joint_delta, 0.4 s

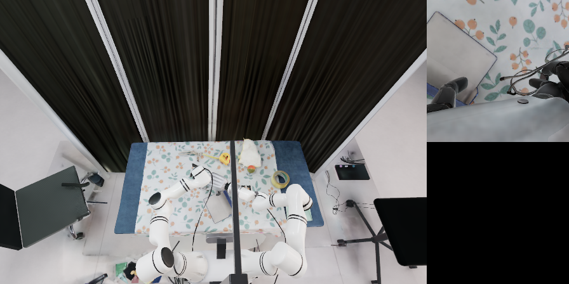R joints 64 -88 11 -85 -80 35 -19, 397 50 120, -10 32 -94, 45 86 25, 84, tips -4 79 138, -11 149 141, -19 85 83, -35 87 75, -51 85 66. L joints -71 -106 -80 -70 -38 87 158, 414 124 114, -56 11 -82, 80 -16 -57, 0, tips -2 100 106, 16 108 137, 24 79 93, 38 81 81, 52 81 67. Camera -86 48 1362, 54 -1 -84, -1 -100 1

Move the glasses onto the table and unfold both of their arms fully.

R484485492498502511478499t500500500i500500500 Lt500500500i500500500
